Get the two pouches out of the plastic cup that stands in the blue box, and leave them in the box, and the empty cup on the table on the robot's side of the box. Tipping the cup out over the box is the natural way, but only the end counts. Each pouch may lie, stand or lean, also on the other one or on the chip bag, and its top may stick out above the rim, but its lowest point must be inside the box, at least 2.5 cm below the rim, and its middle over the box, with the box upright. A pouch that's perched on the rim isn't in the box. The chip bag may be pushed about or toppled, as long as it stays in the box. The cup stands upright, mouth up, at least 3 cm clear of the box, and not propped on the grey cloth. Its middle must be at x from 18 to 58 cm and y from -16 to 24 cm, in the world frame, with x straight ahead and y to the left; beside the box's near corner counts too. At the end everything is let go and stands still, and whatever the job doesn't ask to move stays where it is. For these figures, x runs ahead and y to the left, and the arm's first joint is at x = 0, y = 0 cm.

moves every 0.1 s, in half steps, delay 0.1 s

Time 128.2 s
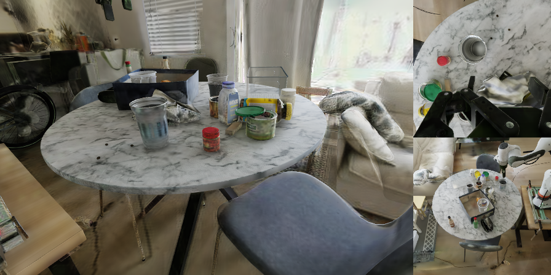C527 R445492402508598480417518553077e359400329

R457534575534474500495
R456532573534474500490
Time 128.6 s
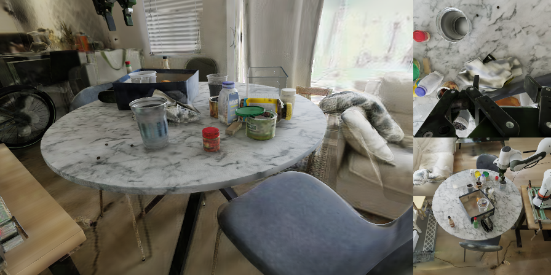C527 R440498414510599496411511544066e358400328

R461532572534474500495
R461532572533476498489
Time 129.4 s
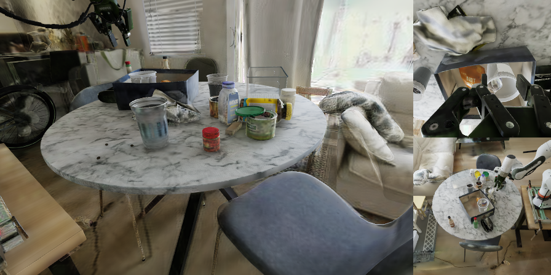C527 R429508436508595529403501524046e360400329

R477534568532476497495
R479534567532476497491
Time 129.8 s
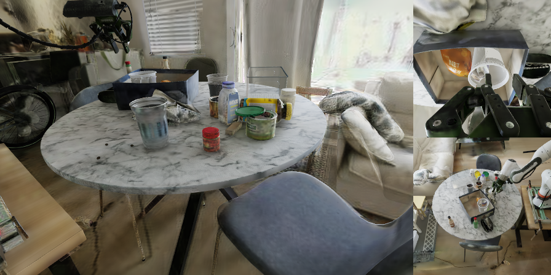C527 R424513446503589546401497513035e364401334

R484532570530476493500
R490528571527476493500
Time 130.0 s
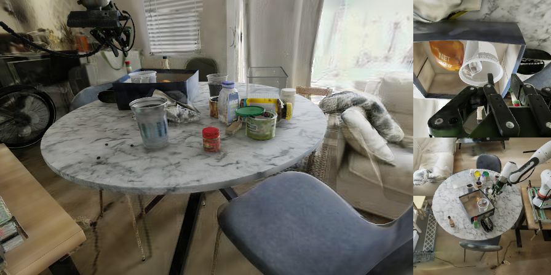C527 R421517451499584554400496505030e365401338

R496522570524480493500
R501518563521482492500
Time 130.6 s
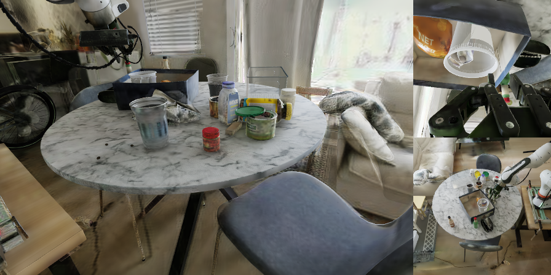C527 R418521460496577564400499495030e367403347

R500502534513490498500
R500502534512492499500
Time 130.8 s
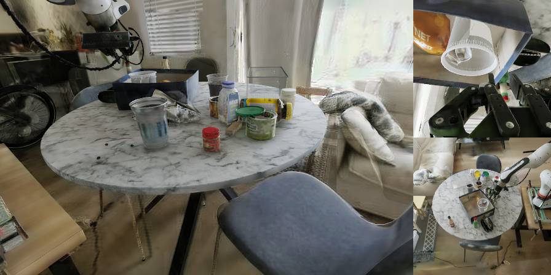C527 R418522462494575566400499492030e367403349

R500504532512492499500
R502502530512492499500
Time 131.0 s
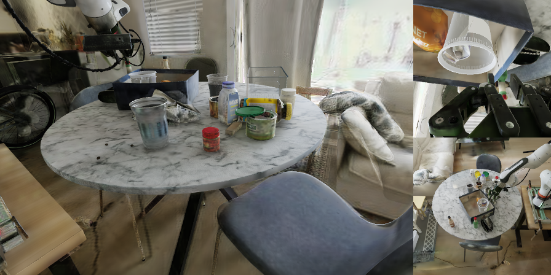C527 R417522463493574567400499490030e368404350

R504500527509494499500
R508498521506496498500
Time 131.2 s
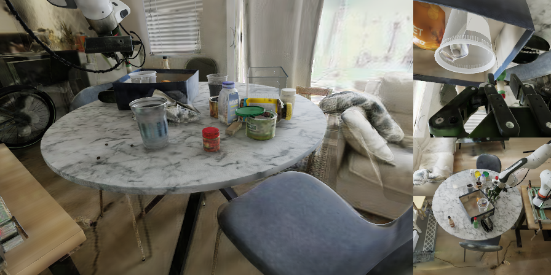C527 R416523464492573568401499489030e368404351

R507496517506498498500
R508494514506498498500
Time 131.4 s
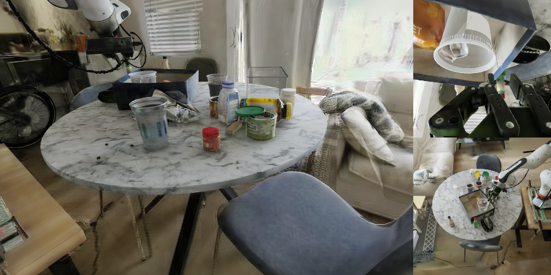C527 R417523465492572568401500489030e368404352

R507494513
R507494513
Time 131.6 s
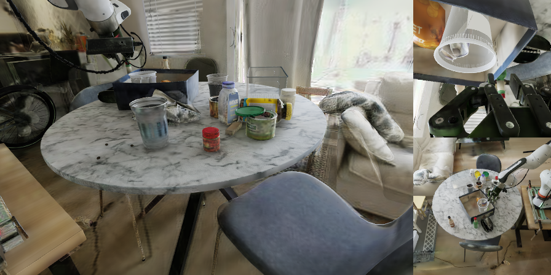C527 R417523465492572569401500488030e368404352

R505496511
R506498508
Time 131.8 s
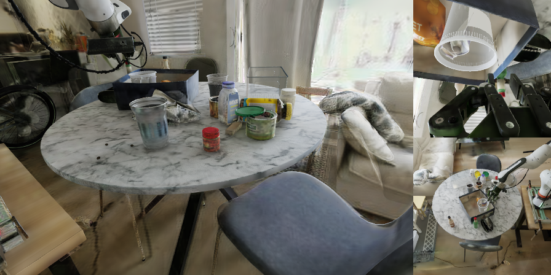C527 R417522466492571570401500488030e368404352

R502500503
hold
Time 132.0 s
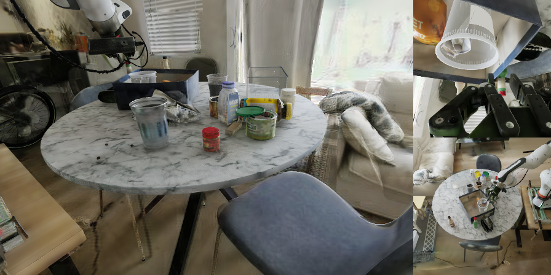C527 R418522467492571570401501488030e368405353

hold
hold
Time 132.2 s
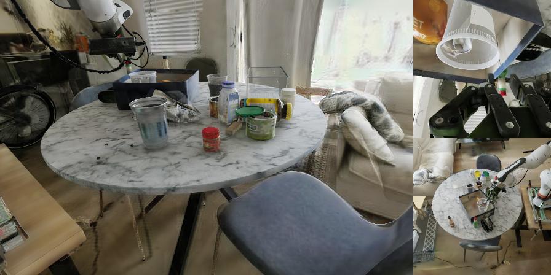C527 R418522467492571570401501488030e368405353

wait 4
R500524517
R500548534
R500568549
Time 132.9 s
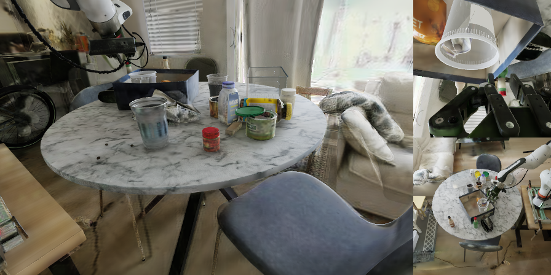C527 R417523467492570571401501488030e369405354

R503582549
R504590546
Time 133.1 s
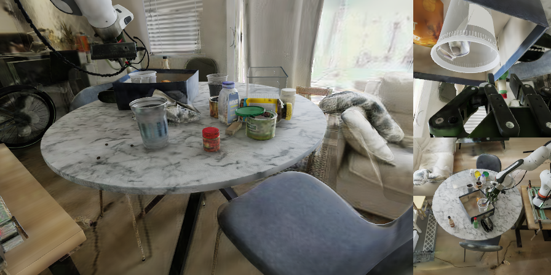C527 R417528471492570571401500488030e369407360

R504576534
R503562522
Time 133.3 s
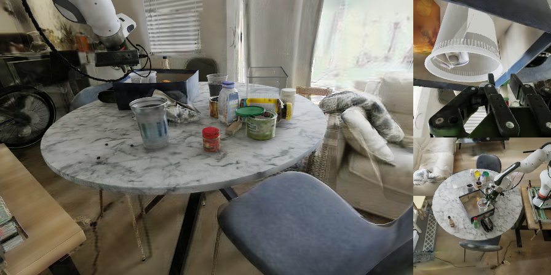C527 R417535473492570570401500488030e370410365

R503538515
R503520510
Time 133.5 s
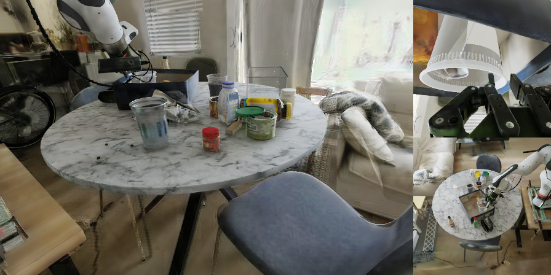C527 R417539474492571570401501488030e371412369

R500508507
R501502504
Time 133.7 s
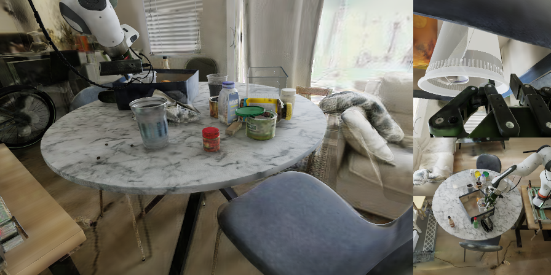C527 R417540475492571570401501488030e371413370

hold
hold
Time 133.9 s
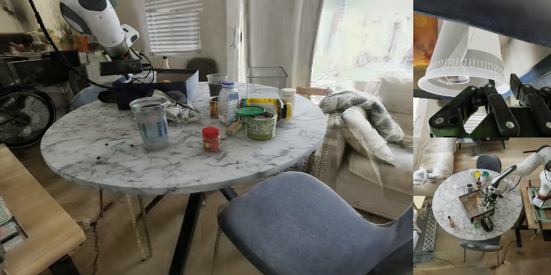C527 R418540475492571570401501488030e371413370

R498502501500500500470
R498502501500500500470
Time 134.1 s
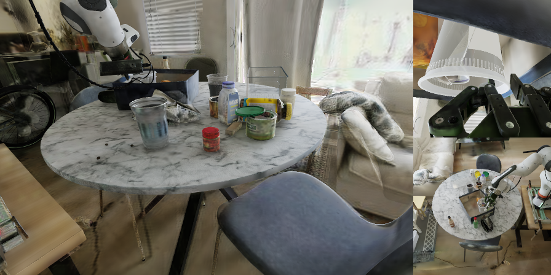C527 R417540475492571570401501488026e371413370

R498502501500500500474
R501502502500500500485
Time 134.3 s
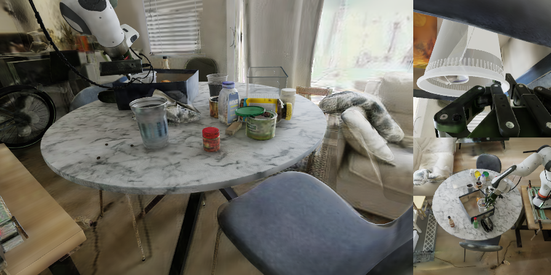C527 R417540475492571570401501487007e371413370

R503500500500500500493
R503502500498500501494
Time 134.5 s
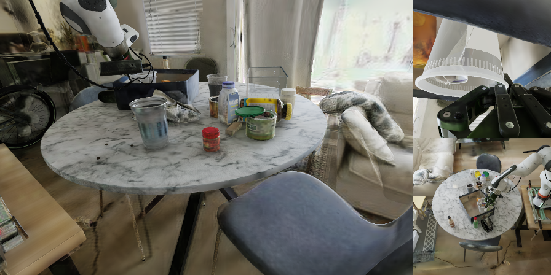C527 R417540475492571570401501488007e371413370

R502502499498500501494
hold
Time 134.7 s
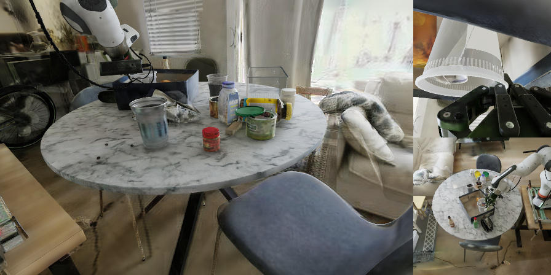C527 R417540475492571570401501488007e371413370

hold
hold
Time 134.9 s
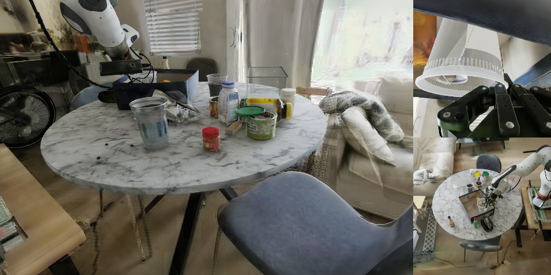C527 R417540475492571570401501488007e371413370

hold
R503476500
R505450504
R510422507
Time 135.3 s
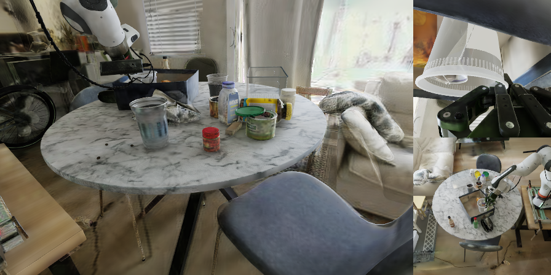C527 R418539475491571569401500487006e371413370

R513398511
R518378514
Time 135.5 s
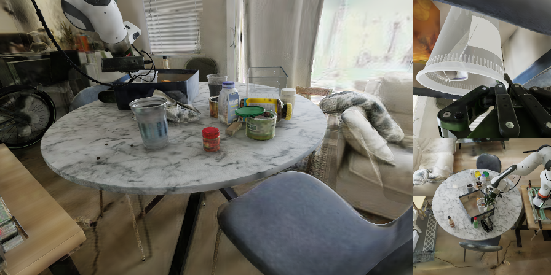C527 R419535476490572568401500486006e371412368

R522366517
R516394508504504499495
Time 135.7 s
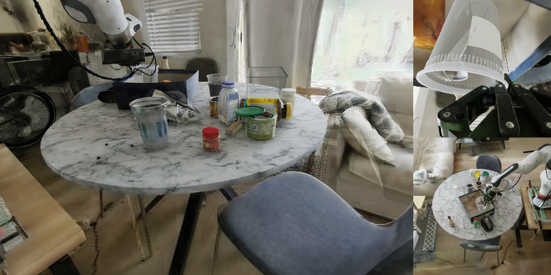C527 R420530478490572568401500486006e371410366

R508426501504504499495
R501458494
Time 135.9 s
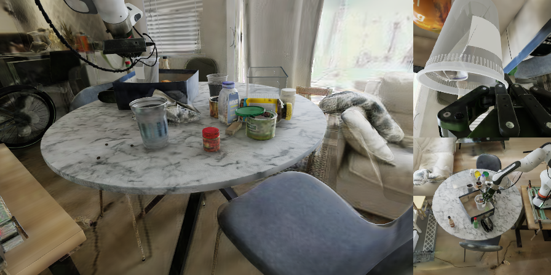C527 R422522480491571569401500487006e371409363

R497476490
R497482490
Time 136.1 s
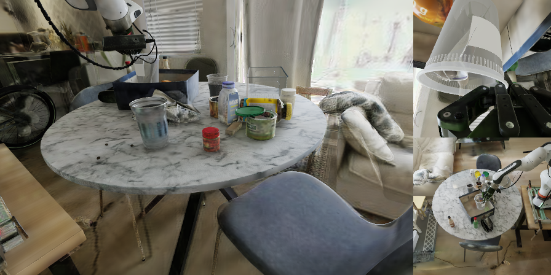C527 R422521480491571570401500487006e370408362

R497482490
R496482491
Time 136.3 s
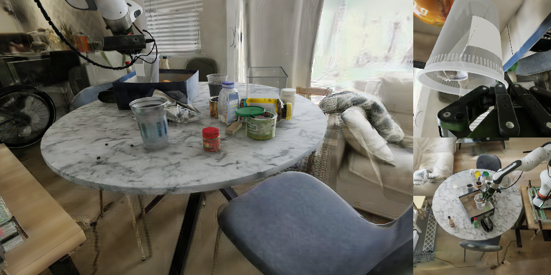C527 R422521480491571569401500487006e370408362

R493482490
R493486493
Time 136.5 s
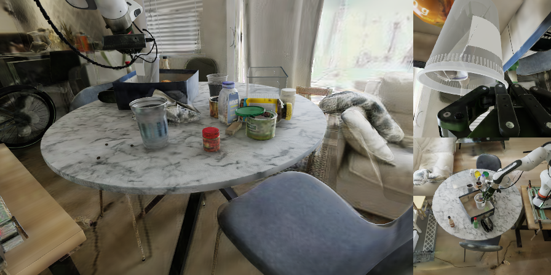C527 R423520479492571570401500488006e370408361

R494492495
R495498496
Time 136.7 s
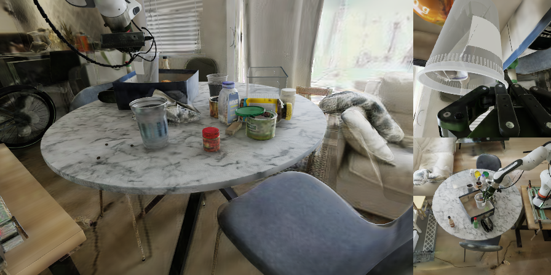C527 R422518479492571570401500488006e370407360

hold
R501504502
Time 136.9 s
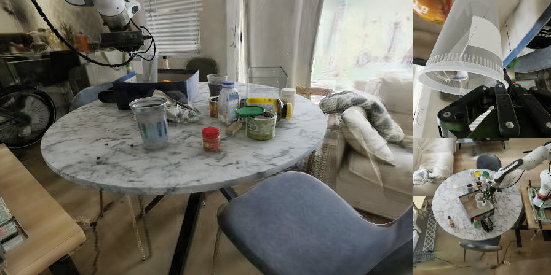C527 R421518478492571570401500488006e370407359

R502504503
R502502503
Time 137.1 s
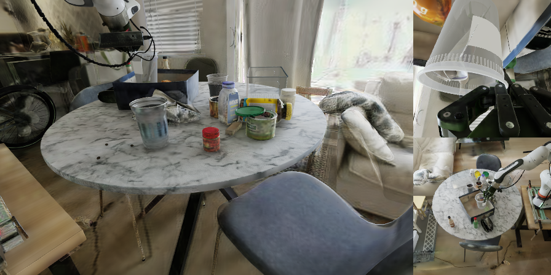C527 R421518478492571570401500488006e370407359

R502502503
R502502503
R502502503
R502502503
R502502503
R505500507497502510495
R510498510496506518495
R514494517490510531495
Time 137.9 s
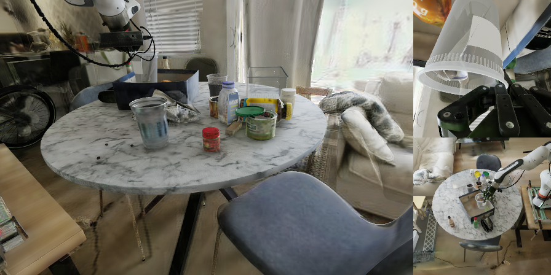C527 R422518478491572569401498489006e370407359

R519492523489512543495
R527492527487514551495
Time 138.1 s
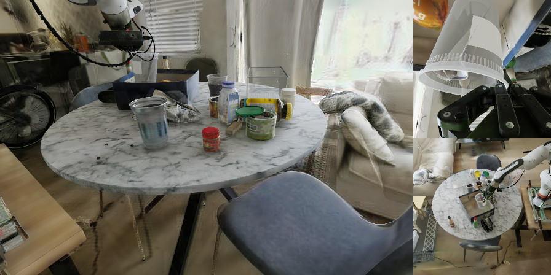C527 R422517478487573567401489492006e370407360

R534496530485516555495
R539498534484516556495
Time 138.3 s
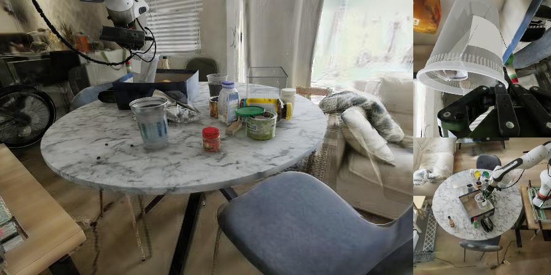C527 R424516479480573565403476497006e372408361

R540500538484516556495
R539502541484516556495
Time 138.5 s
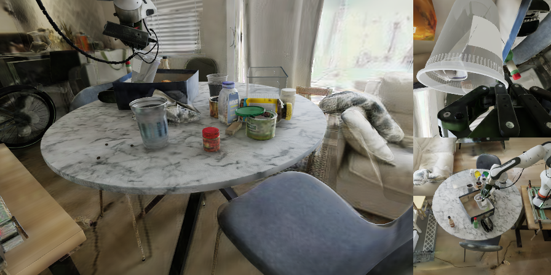C527 R426516481473573563407463503006e374410364

R540502543484516556495
R540504543484514556495
